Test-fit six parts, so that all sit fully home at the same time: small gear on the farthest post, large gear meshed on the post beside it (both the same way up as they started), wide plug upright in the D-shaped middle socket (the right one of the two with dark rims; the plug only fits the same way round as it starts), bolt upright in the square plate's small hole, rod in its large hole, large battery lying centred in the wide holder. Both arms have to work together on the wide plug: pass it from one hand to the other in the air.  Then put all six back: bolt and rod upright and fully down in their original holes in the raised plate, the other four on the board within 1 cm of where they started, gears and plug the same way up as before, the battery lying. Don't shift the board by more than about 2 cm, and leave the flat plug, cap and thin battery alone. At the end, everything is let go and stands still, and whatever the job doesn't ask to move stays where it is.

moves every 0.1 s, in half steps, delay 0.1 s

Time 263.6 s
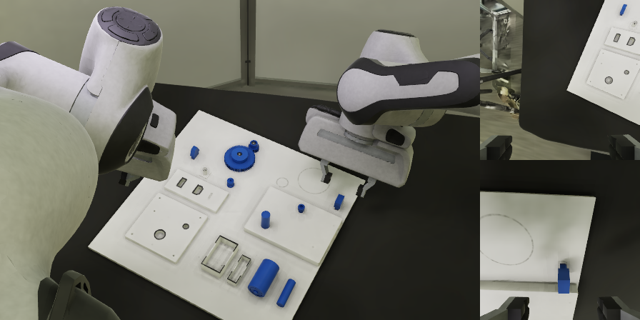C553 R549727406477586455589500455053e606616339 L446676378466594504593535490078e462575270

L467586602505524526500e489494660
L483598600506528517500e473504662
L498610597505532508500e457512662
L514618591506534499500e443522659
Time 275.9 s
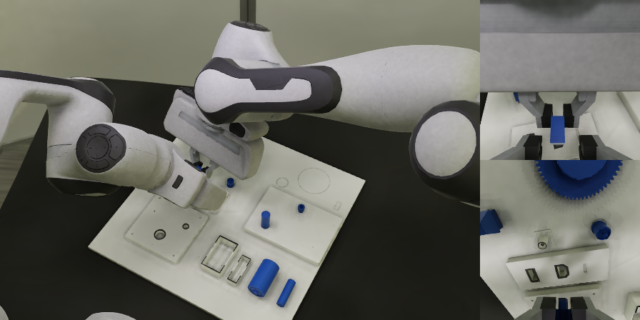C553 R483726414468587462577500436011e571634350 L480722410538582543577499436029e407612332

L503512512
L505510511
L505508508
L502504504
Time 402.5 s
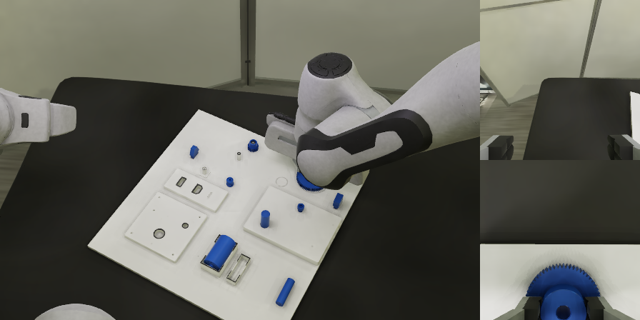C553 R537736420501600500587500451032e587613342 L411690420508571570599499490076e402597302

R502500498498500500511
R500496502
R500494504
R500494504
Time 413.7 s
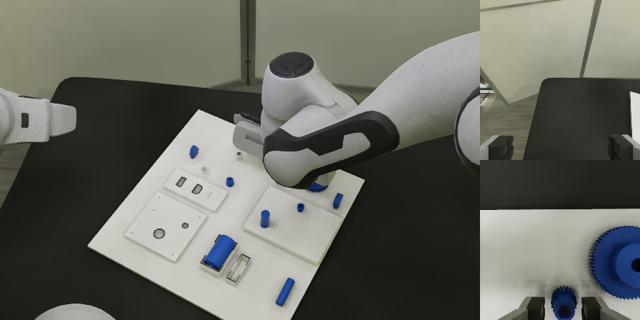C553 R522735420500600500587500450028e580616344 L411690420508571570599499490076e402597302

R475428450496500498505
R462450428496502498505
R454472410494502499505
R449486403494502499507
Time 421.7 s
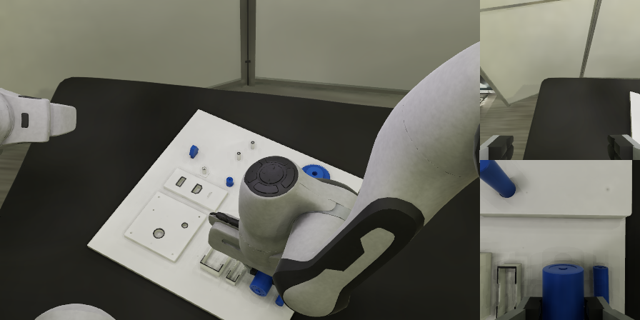C553 R512732364501600501588500452031e573593325 L411690420508571570599499490076e402597302

R491518509
R491516509
R491516509
R493516509
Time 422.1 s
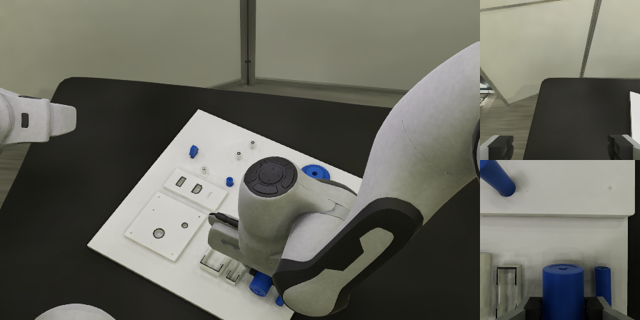C553 R512733364500600500588500452031e573594325 L411690420508571570599499490076e402597302

R495512507
R496508504
hold
hold
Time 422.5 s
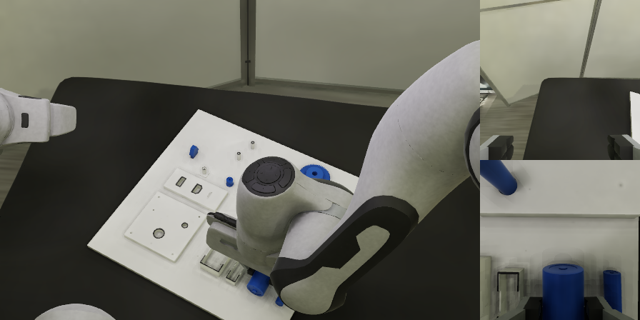C553 R511735365500600500587500451031e572596327 L411690420508571570599499490076e402597302

hold
hold
R502500498500498500514
R502500498500498500514
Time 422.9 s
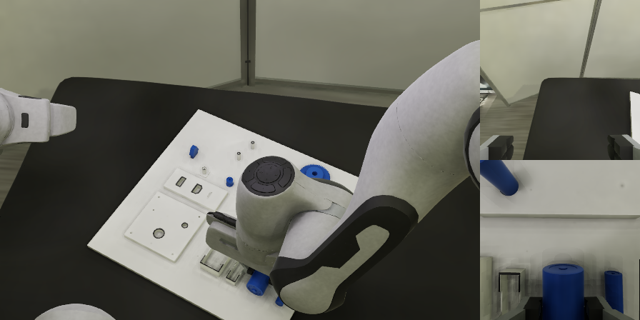C553 R511735366500600500587500452031e572596327 L411690420508571570599499490076e402597302

R502500498500498500513
hold
hold
R500496502
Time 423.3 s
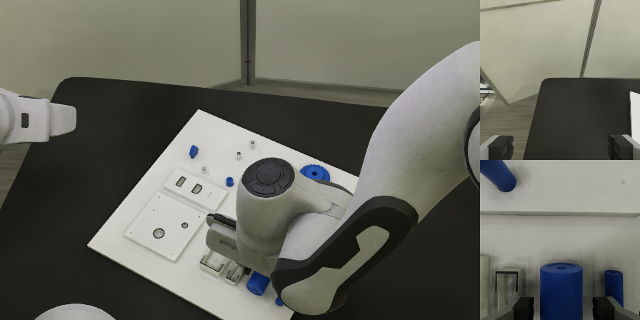C553 R511735365500600500588500452045e572596327 L411690420508571570599499490076e402597302

R500474502
R502454502
R502430502
R508410499
R531388509497500494511
R552374518497502492511
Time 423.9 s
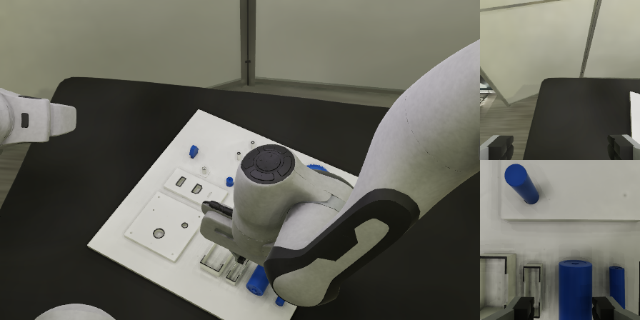C553 R508728367496600500587503452047e575592324 L411690420508571570599499490076e402597302

R572368534499502492522
R585370543499502490514
R582392535499500490516
R571414522497500490506
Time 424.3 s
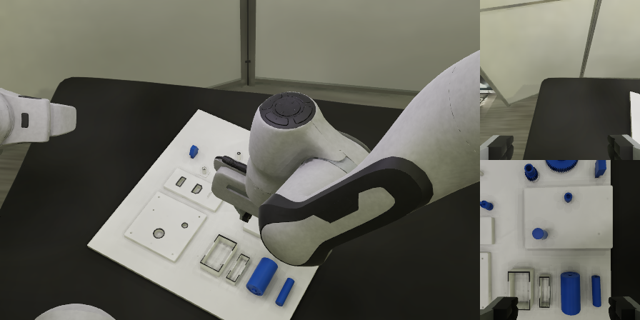C553 R513711375496600501586504450071e579585313 L411690420508571570599499490076e402597302

R547446503495500492506
R527472489495498492500
R514488480493498493500
R510496477493498495500
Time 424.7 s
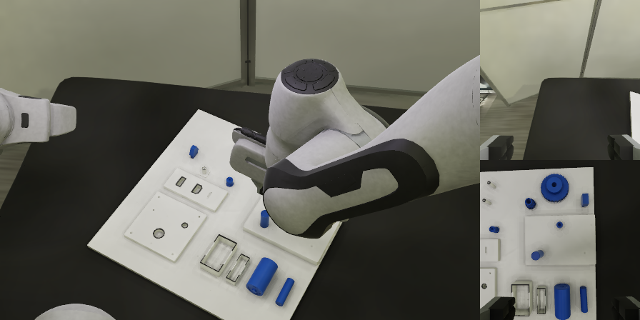C553 R520701380498600503586504449076e579580304 L411690420508571570599499490076e402597302

R510498479491498495500
R512498479493500495500
R510498483496500496500
R509498489
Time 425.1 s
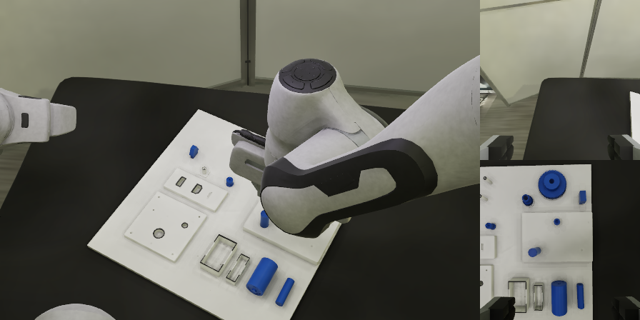C553 R521701379499600501586501450076e578580303 L411690420508571570599499490076e402597302

R507498493
R506500495
hold
hold
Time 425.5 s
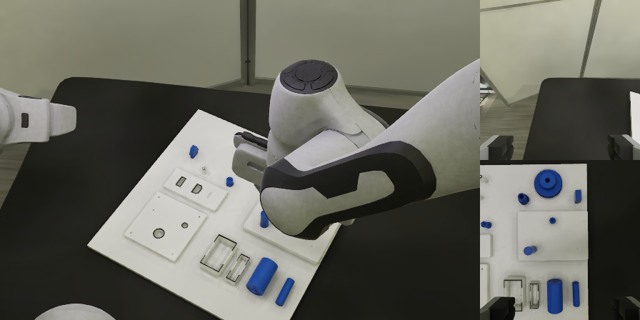C553 R522701378500600500586500450076e577579302 L411690420508571570599499490076e402597302

hold
hold
hold
hold
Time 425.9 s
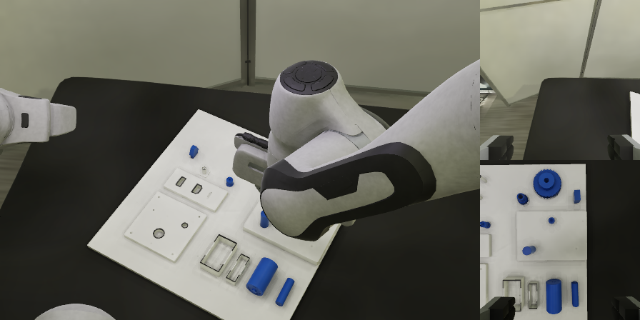C553 R522701377500600500586500450076e577579301 L411690420508571570599499490076e402597302

hold
hold
hold
hold
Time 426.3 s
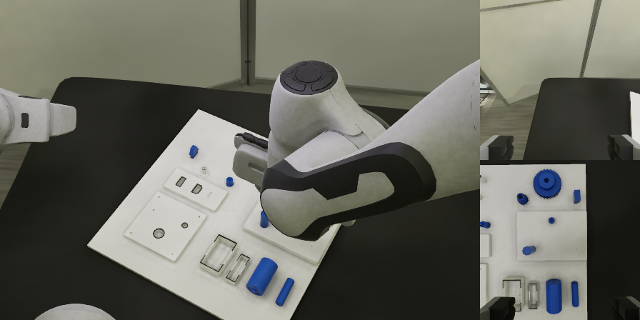C553 R522701377500600500586500450076e577579301 L411690420508571570599499490076e402597302

hold
hold
hold
hold
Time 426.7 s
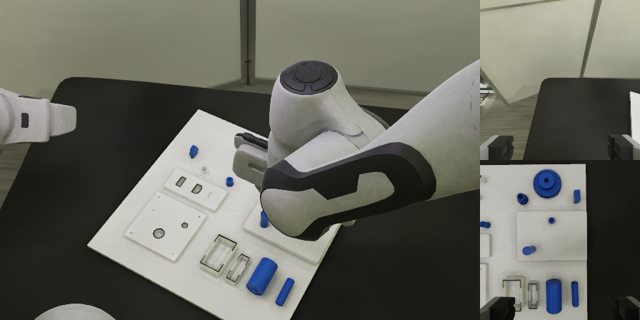C553 R522701377500600500586500450076e577579301 L411690420508571570599499490076e402597302

done
